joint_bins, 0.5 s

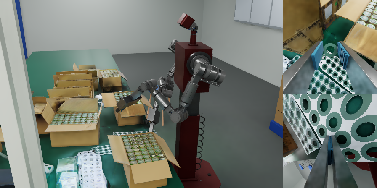R joints 129 -109 2 66 23 -59 -64, 291 114 16, 26 45 -85, -37 -77 -52, 0. L joints -110 -90 131 -111 -15 79 0, 493 101 198, 48 -53 -70, -75 -67 -1, 29. Camera 527 1774 917, -10 -93 -34, -99 10 0

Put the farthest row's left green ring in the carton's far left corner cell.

128 128 128 128 128 128 128 0 127 95 157 151 165 123 108 86
